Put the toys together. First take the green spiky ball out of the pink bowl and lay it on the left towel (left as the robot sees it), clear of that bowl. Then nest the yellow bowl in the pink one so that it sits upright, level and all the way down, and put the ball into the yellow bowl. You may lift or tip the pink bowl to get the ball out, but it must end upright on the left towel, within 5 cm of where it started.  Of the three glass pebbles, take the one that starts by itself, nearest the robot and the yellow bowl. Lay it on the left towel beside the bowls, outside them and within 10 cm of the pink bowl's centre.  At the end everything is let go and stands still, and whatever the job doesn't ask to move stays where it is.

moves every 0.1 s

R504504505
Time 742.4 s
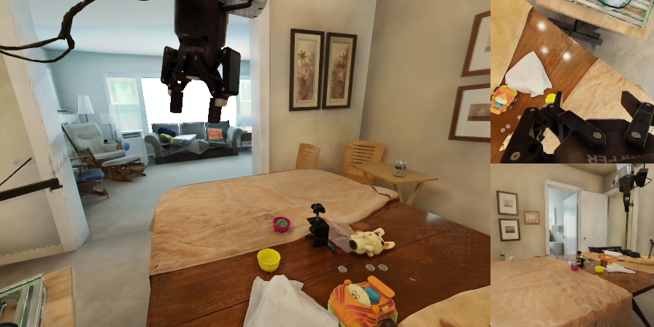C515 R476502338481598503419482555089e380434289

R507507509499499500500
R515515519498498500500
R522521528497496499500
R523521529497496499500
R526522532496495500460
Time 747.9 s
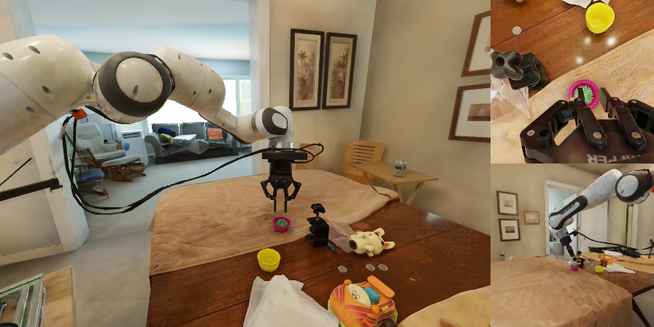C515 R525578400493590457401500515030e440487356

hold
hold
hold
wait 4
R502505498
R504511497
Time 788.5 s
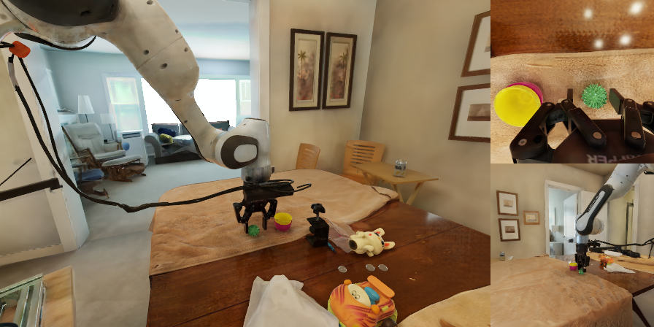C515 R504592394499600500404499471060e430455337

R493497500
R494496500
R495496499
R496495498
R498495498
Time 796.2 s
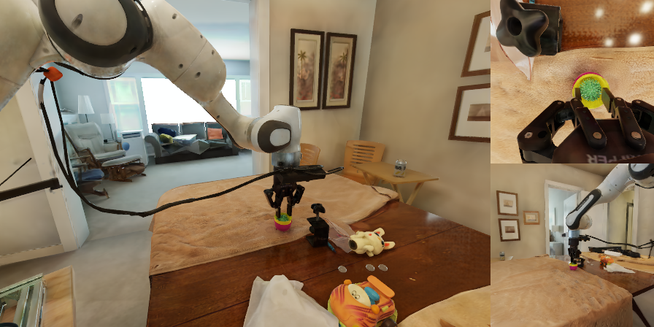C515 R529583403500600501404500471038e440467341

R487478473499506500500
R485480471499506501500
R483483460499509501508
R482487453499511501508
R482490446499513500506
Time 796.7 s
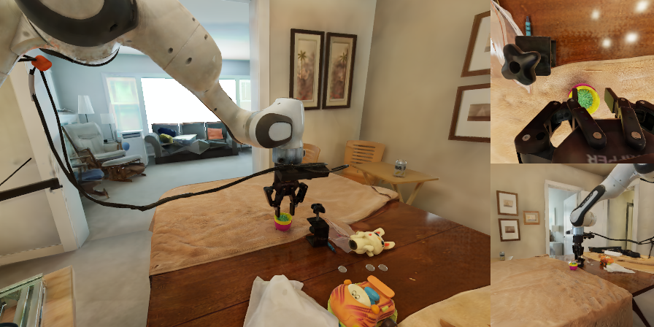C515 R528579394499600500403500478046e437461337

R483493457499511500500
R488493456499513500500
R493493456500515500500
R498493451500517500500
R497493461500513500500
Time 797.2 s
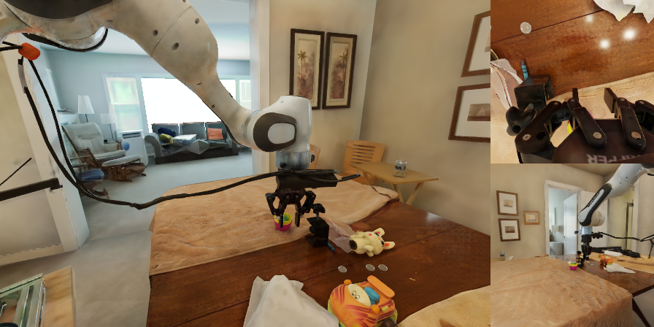C515 R529579379499600500400499492045e435457332

R503494462500514500500
R509494464500516499500
R515495462500518499500
R523497464499518500500
R530499467499518500500
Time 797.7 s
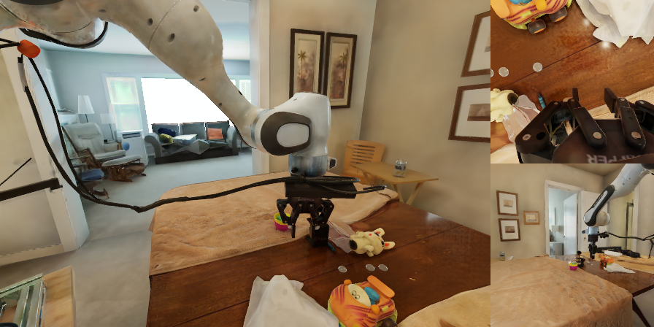C515 R535578365500600501401500510045e437456328

R536502472499519500500
R527504482499514501500
R530510489499513502500
R533513493499513503500
R540516494499515503500
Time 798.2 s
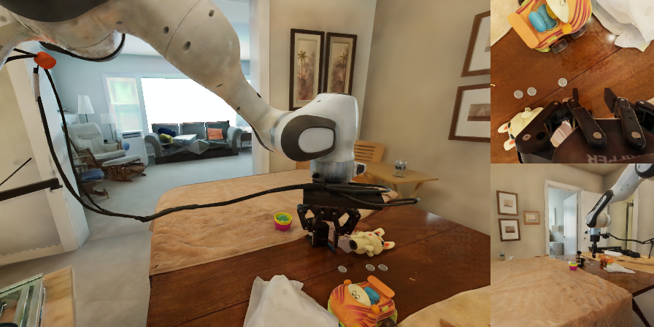C515 R547580359502600502404501526045e443462327

R531513495498512503500
R528520497498510503500
R522524499498509502500
R519525501498509502500
R513520500498507502500
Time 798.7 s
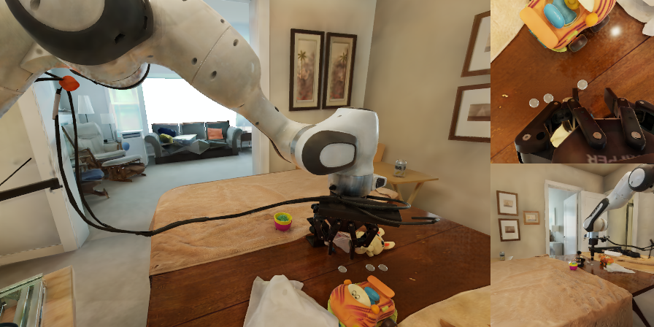C515 R557587358502600502407501536045e450472329

R508518499498505502500
R504515498498504502500
R502513498499503502500
R501510498499503502500
R501508498499503502500
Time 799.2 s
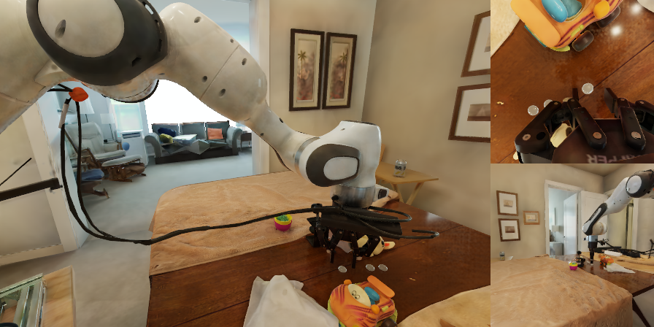C515 R558593358501600501407500538045e453477330

R501507498499503501500
R500507498
R500508498
R500508498
R501508499
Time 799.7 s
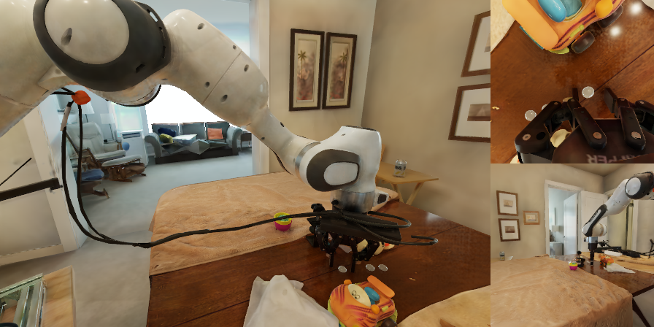C515 R558596358500600501407499538045e453479330

R502506499
R502503499
R502501499
R502500499
R502500499
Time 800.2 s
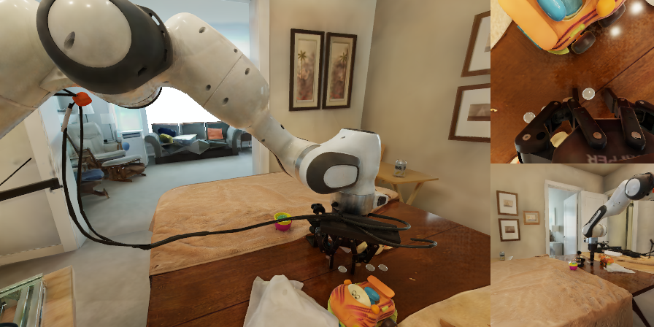C515 R558597358500600501408499538045e454479330

R502500499
R502500499
hold
hold
hold
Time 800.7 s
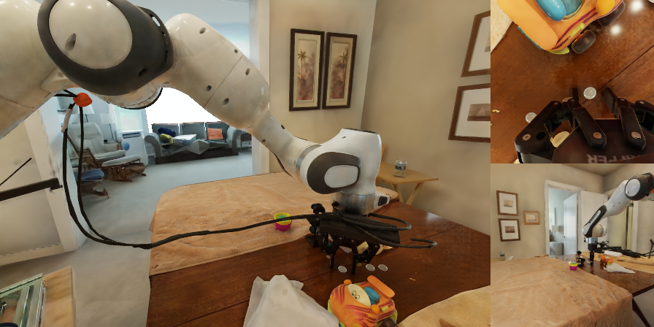C515 R558597358500600501408500540045e454480330

hold
hold
hold
R499500499499499500460
R499500499499499500460
R499500499499499500460
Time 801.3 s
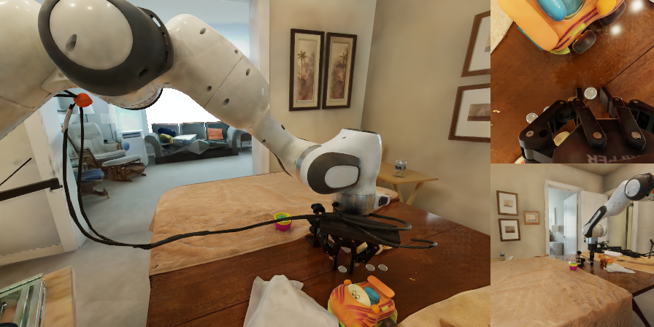C515 R559597358500600501408500540029e454480330

R499500499499499500466
R499500499499499500476
R499500499499499500482
R499500499499499500482
R499500499499499500482
hold
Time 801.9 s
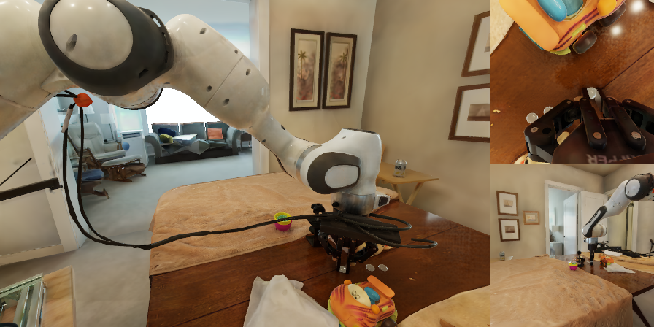C515 R559597358500600500408500540018e454480331

hold
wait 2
R499493500
R499487500
R498469500
R497452501
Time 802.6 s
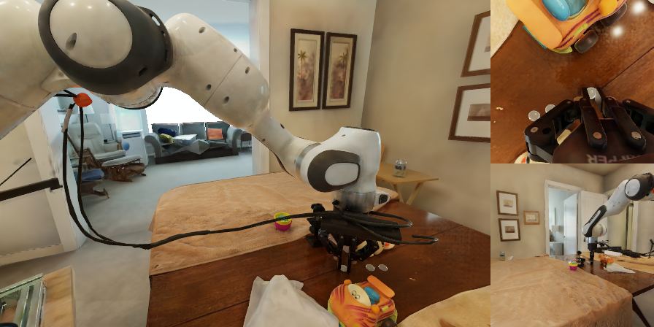C515 R559595358501600499408501539018e453478331

R493433504
R488420507
R480419517
R473423526
R468443533
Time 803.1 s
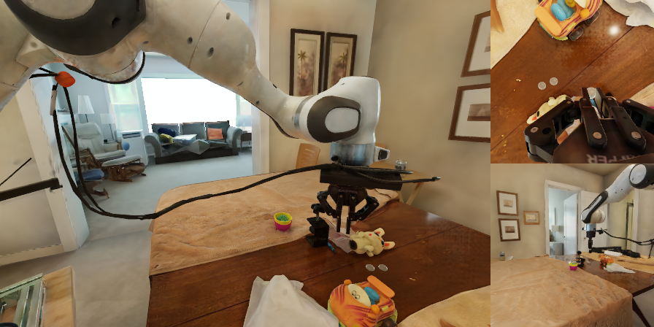C515 R558569364501600500408501538018e447468330

R466461537
R466475537
R473486524
R476491524
R477492527
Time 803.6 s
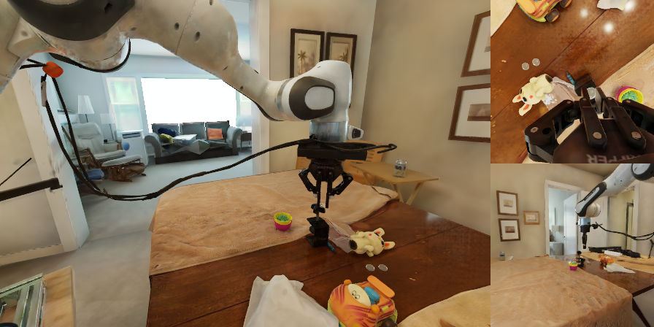C515 R550561378501600500407501538018e441464334

R475492534
R478492528
R479493532
R481494534
R482495539
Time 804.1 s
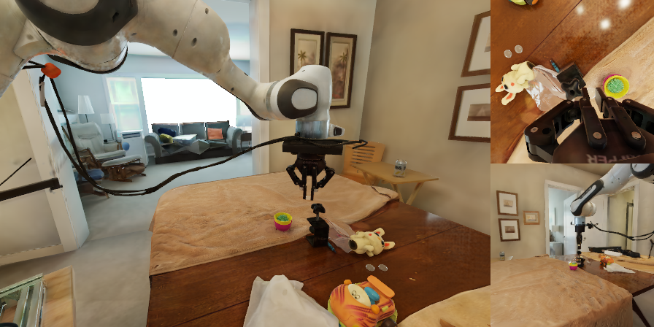C515 R543561390501600500408501538018e439464338

R486495531
R489501534
R492507536
R494513542
R497511533
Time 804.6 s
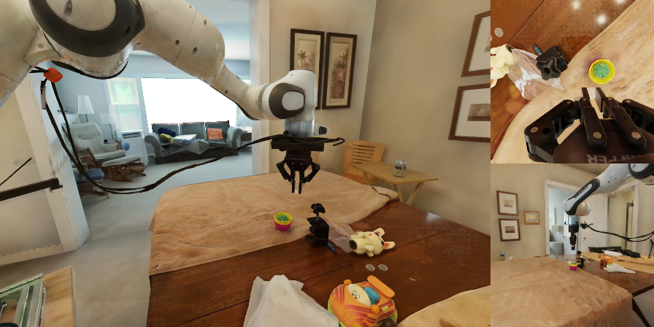C515 R538562403501600500408501538018e438466342

R499519531
R501525529
R502531531
R502525525
R504530521
